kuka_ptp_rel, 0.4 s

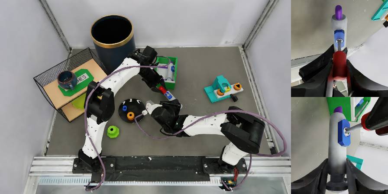R joints 62 94 43 6 53 -40, 287 -83 98, 90 -1 -44, 43 -21 88, 32. L joints -33 123 111 -63 27 -67, 335 -28 146, -5 -52 -85, 52 -74 42, 22. Camera -157 31 965, 48 3 -87, 1 -100 -3

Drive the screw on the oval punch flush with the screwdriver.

R: GRIP(0.0)
L: PTP_REL {A1 -1.94, A2 3.46, A3 8.15, A4 -3.44, A5 -0.33, A6 36.08}
L: GRIP(0.0)
